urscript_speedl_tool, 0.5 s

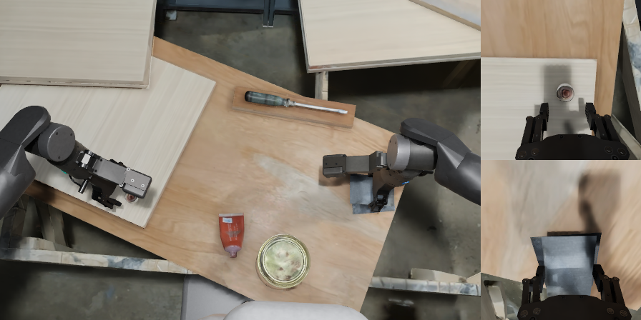R 293 1008 243, 0 100 0, 7 0 100, 64. L -251 968 232, 26 96 -10, -38 0 -93, 49. Camera 1044, 0 96 30, 100 0 0

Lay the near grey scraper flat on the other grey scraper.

speedl(in_tool([-0.014, -0.007, 0.025, 0.00, 0.00, 0.01]), a=5) # right
rq_move(70) # right
speedl(in_tool([0.000, 0.000, 0.000, 0.00, 0.00, 0.00]), a=5) # left
rq_move(78) # left
